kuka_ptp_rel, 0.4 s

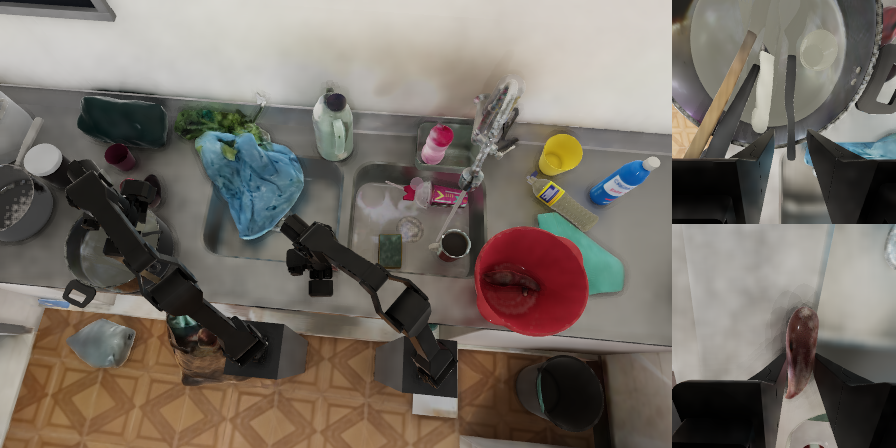R joints 53 119 85 -56 0 -44, 231 75 151, 0 0 -100, 99 12 0, 19. L joints 48 114 111 -83 -3 -42, 255 525 293, 0 8 -100, 100 -1 0, 30. Camera -17 5 1240, 33 4 -94, 9 -100 -1

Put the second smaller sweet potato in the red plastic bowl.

R: PTP_REL {A1 -1.32, A2 -6.23, A3 1.72, A4 -6.80, A5 0.35, A6 -2.80}
R: GRIP(0.0)
L: GRIP(30.1)
